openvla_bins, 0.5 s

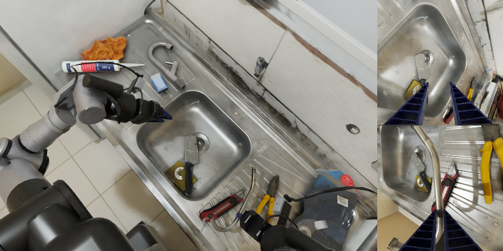R 156 271 761, -29 -13 95, 69 66 30, 13. L -77 -23 853, 64 12 76, 76 -19 -62, 39. Camera 925, 0 -36 -93

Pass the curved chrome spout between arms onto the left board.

126 91 124 164 72 147 0 163 156 110 115 187 115 94
